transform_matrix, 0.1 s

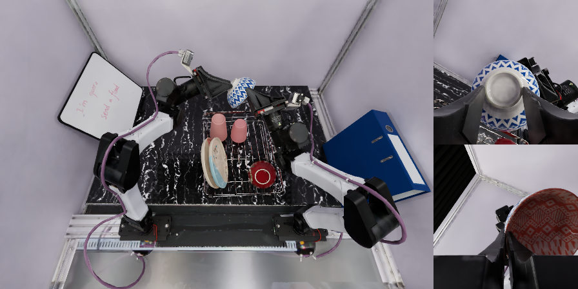R 342 -88 398, 81 37 46, 48 6 -88, 4. L 393 -14 386, 27 -90 33, -83 -5 55, 48. Camera -120 11 854, 51 1 -86, 0 -100 -1
right matrix: 0.350 0.476 0.807 0.342 -0.928 0.059 0.368 -0.088 0.127 -0.877 0.462 0.398; gripper: 0.004
left matrix: 0.483 -0.831 0.275 0.393 0.425 -0.051 -0.904 -0.014 0.765 0.554 0.328 0.386; gripper: 0.048

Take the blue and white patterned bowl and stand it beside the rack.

right gripper: 0.000
left matrix: 0.482 -0.832 0.274 0.393 0.425 -0.052 -0.904 -0.014 0.766 0.553 0.328 0.386; gripper: 0.073
